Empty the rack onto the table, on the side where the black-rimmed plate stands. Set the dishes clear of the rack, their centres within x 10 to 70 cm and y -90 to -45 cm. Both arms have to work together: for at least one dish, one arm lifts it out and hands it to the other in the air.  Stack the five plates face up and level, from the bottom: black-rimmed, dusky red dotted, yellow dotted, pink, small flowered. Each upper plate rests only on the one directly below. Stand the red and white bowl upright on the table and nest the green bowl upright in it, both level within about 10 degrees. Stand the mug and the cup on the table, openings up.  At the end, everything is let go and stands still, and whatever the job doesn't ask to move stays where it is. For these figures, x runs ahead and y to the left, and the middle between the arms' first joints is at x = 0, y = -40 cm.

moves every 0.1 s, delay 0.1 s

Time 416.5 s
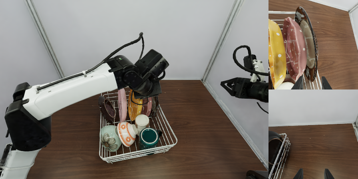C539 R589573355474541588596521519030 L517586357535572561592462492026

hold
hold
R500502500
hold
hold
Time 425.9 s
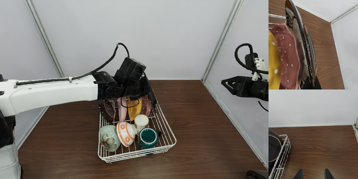C539 R589572355474540588596521519030 L514588363555554564576436488004

L498474502505499491497
L500479500504499496497
L502490498501500501497
L504497497500500504497
L503496497499500506497
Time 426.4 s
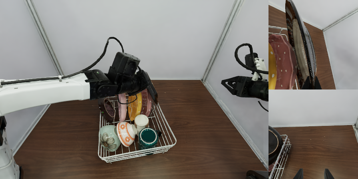C539 R589572355474540588596521519030 L512579364558544569570430485004

L503497498499500508497
L504502496498500510497
L504510495497500512497
L504520494496500515497
L504531495495501516497
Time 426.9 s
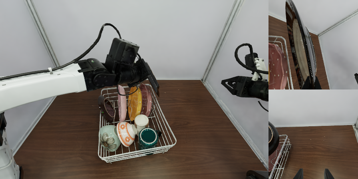C539 R589572355474540588596521519030 L512566365557539572569429484004

L505537496494501517497
L507539497494501518497
L508537497495500519497
L509533496495500518497
L507532495495500517497
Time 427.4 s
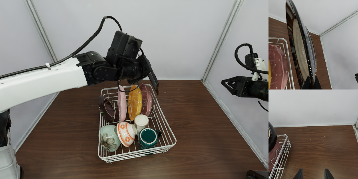C539 R589572355474540588596521519030 L513563364555542573573433484004

L506532496496500517497
L506533497496500518497
L506534497496500519497
L507534497496500519497
L506536496496500518497
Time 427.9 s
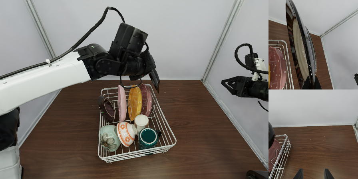C539 R589572355474540588596521519030 L514559364552543574576437484004

L504539497495500517497
L503542498495500516497
L503543499495500515497
L503543499495500515497
L504542499495500514497
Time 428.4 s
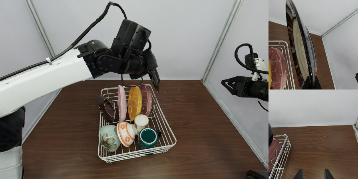C539 R589572355474540588596521519030 L515558363550545574578439483004

L504540499495500513497
L502531497495500511497
L498517497497500507497
L496501498
L495491500
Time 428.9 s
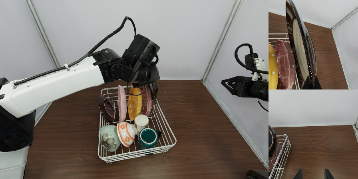C539 R589572355474540588596521519030 L516571362544555571585450486004

L496488501502499497497
L497489501502499497497
L497489501502499497497
R498500500499499501513 L497485514506497497497
R495499500498499503513 L497481528511494497497
R493499500496498505509 L496477540517491498497
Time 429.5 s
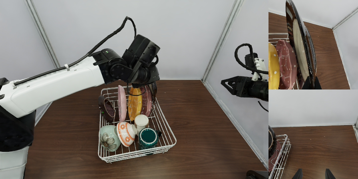C539 R589572355474540588596521519037 L516571363543555571586451486004

R491498499495498506500 L496476551521489499497
R491495498496497505500 L496485548518490500497
R488489497497496507500 L496495547517490507497
R486484497498495508500 L496503543517492513497
R482480497497495510500 L498505534516495519497
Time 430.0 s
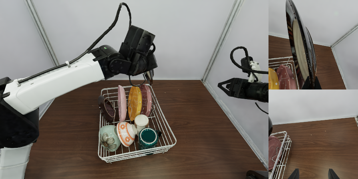C539 R588576355473546584595527516042 L513560376535538586587454484004

R480480496496494510500 L498505526515498523497
R479481496495494511500 L499505515512501526497
R479482495494493512500 L500504508510504527497
R479483495494493512500 L502507501508506528497
R478483494493493513500 L504512496505508530497
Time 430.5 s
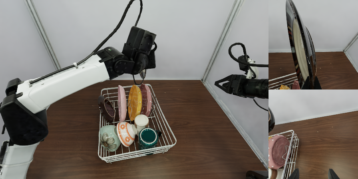C539 R584575355466550580591537516042 L510558381526531591596480479004

R477483493493493513500 L505516490503509531497
R477482493493493513500 L505517484501511532497
R478482493493493513500 L506519478500513532497
R478482493493493513500 L506520474499514532497
R478482493493493513500 L503517471498515531497
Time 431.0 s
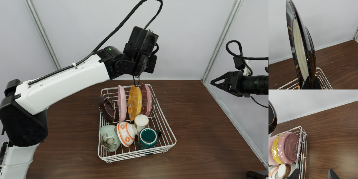C539 R578574354456553572585550515042 L511559378525534591594512469004

R477482493493493513500 L500515469498516530497
R477482493493493513500 L496512467497516530497
R477482492493493513500 L494510465497517529497
R478482492493494513500 L493510463496518529497
R478482492493494513500 L493513461496519528497
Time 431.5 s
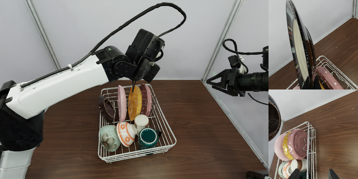C539 R573573354447555565578561511042 L511562368527543587579541455004

R478481492493493513500 L492517460495519529497
R478481492492493513500 L491520460495519529497
R478480492492493513500 L490522460495520529497
R478481491492493513500 L488524461495520530497
R478481491492493514500 L486525460495520530497
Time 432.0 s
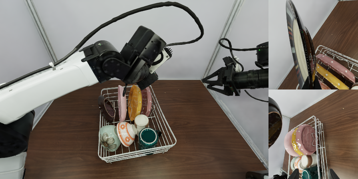C539 R568572353439555557570571506042 L509562356530551581554560441004

R479481491492493514500 L485525461495520530497
R479480491492493514500 L484525461496519530497
R478479491492493513500 L483526461496519530497
R478479490492493513500 L481527463497519530497
R478479490492493513500 L480528464498519530497
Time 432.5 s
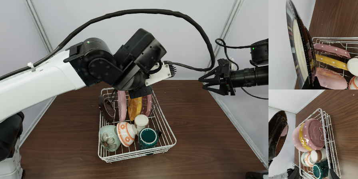C539 R563571352431554548561579499042 L506564344531560574521571433004

R479480491492493514500 L480529467500519530497
R480480491492493514500 L482528469502518529497
R479480491492493514500 L488527478507515527497
R479478491492493514500 L494527487513512525497
R479477491493493513500 L500524503517504517497
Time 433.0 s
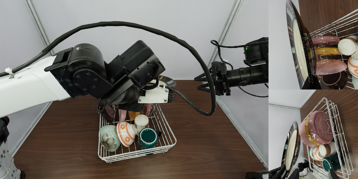C539 R558571351423551539551585490042 L503569332531565569486575436004

R480477493495493512500 L504517516519497509497
R481478494496494511500 L506508524519492502497
R485479495499494509500 L503500521516491499497
R485480497501495508500 L501500520513490497497
R485482498502496506500 L499505517510490498497
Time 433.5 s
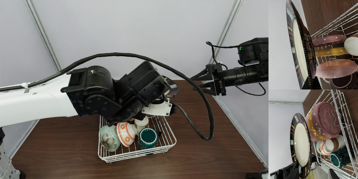C539 R553570350418547533544588483042 L506572335529555578478583449004

R483484499503496505500 L498510516508490499497
R484488500502496505500 L497513515507490500497
R486491502502497504500 L497514514507490500497
R488494503502498503500 L498516514507490500497
R488496502501498502500 L498518514506490501497
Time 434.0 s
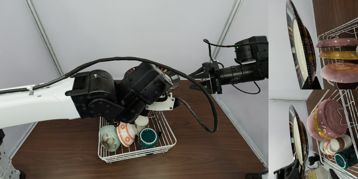C539 R549568350416544531541590485042 L508569338529546584487589456004

R491497501 L497519512505492502497
R494499501 L497520510503493504497
R497499500 L496523509502494505497
R497498499 L495523507501494506497
R497498499 L495523507501494506497
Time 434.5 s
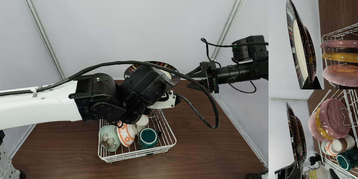C539 R547568351415543531540590485042 L508568339528542586492591459004

R497498499 L495523507501494506497
R498498499 L496523507500495506497
R498499499 L498520505499496505497
L499514504499498503497
L498506501
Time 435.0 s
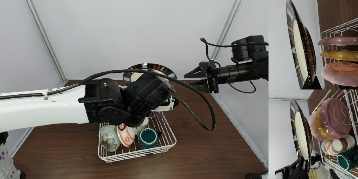C539 R546568351415543531540590485042 L508573341523542588489591460004

L497499499
L498495499
L498495499
L498495499
R494503500499499502515 L498495499
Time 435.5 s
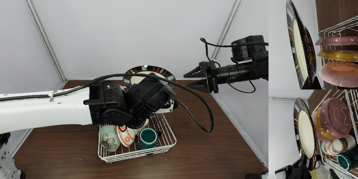C539 R546568351415543531540590486042 L508575341521543588488590459004

R489508500498500502515 L498495499
R481512503498500502511 L498495499
R478514505 L498495499
R482510509 L499495499
R486508511 L499495500
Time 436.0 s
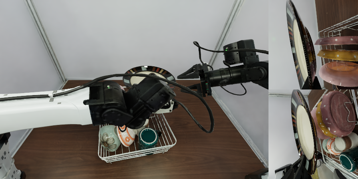C539 R540571350413542527539591485057 L508575341521543588488590459004

R490506511501503500500 L499494500
R491506510501503500500 L500494500
R492507509 L500494500
R493507508 L500495500
R493506507 L500495500
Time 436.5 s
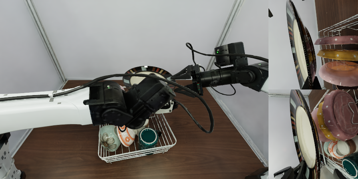C539 R535573352413541528538591485057 L507576341521543588487590459004

R493506507 L500495500
R494506506 L500495500
R497506505 L500495500
R499505504 L500495500
R501504504 L500497500
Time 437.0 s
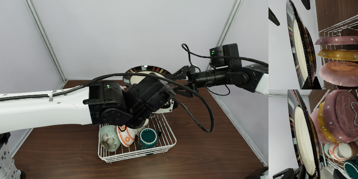C539 R532574354413541528538591485057 L507575341521543588488590459004

R501503503
R502503503
R502503503
R501503502
R501503502
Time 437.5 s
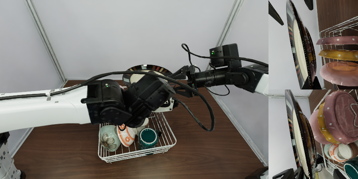C539 R532574354414541529538591485057 L507574341522542588489591459004

R501502501
hold
hold
hold
R500499500500500501460
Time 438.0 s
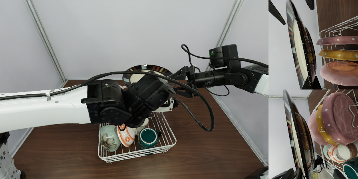C539 R533575354414542530539591484057 L507574341522542588488591459004

R500499499500500501460
R500500500500500500460
R500499499500500500480
R500498499500500500488
R502501499
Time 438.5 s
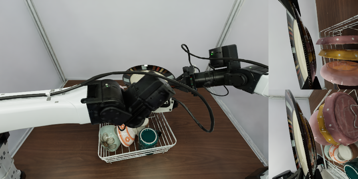C539 R532575355414541530538591485004 L507574341522543588487590459004

R502501499
R502501499
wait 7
R500496499502499500496 L500500500500499499540
R500491499503499501496 L500500500500499499540
R498484500506498503496 L497499492500499500540
R495471504512497506496 L494503483498501504513
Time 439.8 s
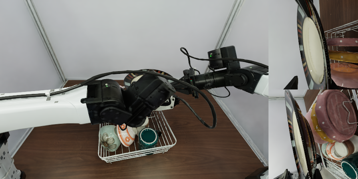C539 R533578353415545528540589478004 L508572341522540589493592460044

R494469505514497506496 L491500471498501505509
R494467506515497507496 L487498461498502506500
R493467507515497507496 L486499452493504504500
R494465508516497507496 L487502448489506500500
R495464509516500507496 L489512455483507497500
